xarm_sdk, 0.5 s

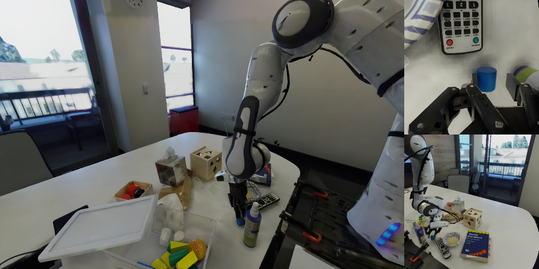R 362 60 31, -28 15 -95, -85 42 31, 44. Camera 171 536 603, 59 -72 -37, -78 -63 -2
arm.set_servo_cartesian([361.8, 60.0, 30.5, 161.7, 0.4, -116.6])
arm.set_gripper_position(425)

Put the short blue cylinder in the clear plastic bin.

arm.set_servo_cartesian([363.9, 60.9, 22.4, 161.9, -0.1, -116.4])
arm.set_gripper_position(424)
